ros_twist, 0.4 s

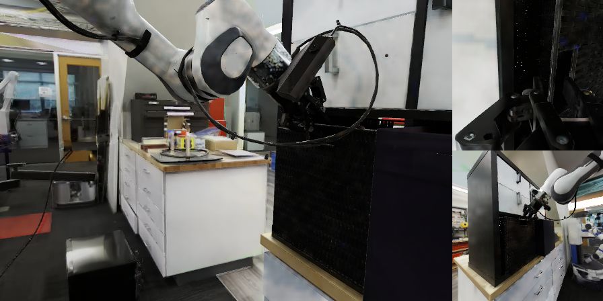R 750 18 356, 79 -1 -62, -62 0 -79, 30. Camera 244 -477 395, 48 87 -15, 88 -48 3

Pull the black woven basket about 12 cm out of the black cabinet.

twist: {linear: {x: 0.000, y: 0.000, z: 0.000}, angular: {x: 0.00, y: 0.00, z: 0.00}}
gripper: {position: 0.027}
